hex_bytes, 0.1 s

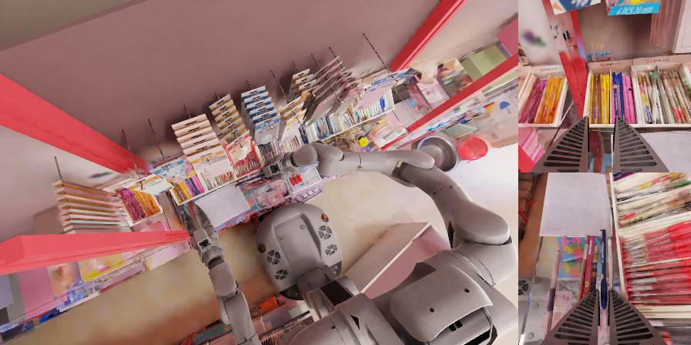R 20 1039 242, -49 87 -3, -37 -18 91, 14. L -271 962 72, -50 41 76, 86 12 50, 39. Camera 1310, 0 97 24, 100 0 0

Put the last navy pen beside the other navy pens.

8078067FC800800800E45800800800800800800AAC
